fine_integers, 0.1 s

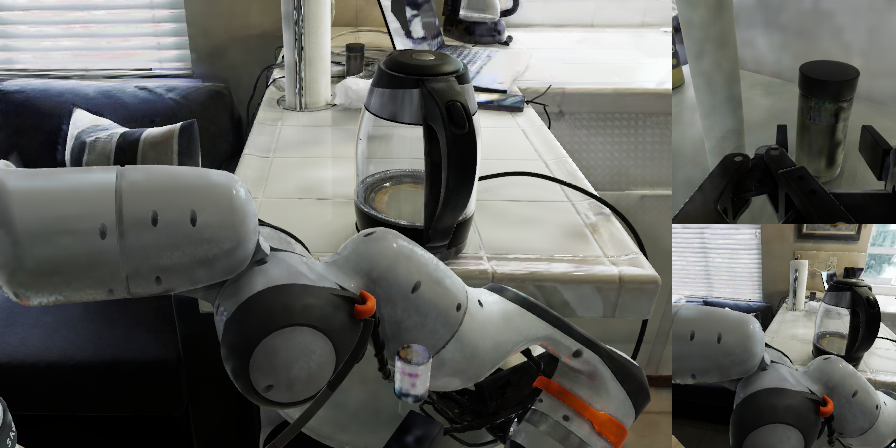R 562 -320 52, 53 82 -19, 84 -54 0, 56. Camera -187 -509 753, 77 41 -49, 47 -88 0
56229,-31954,5157,-17989,-9801,-14781,5603

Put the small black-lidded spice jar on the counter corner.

57231,-31123,5640,-17979,-9412,-15062,5626
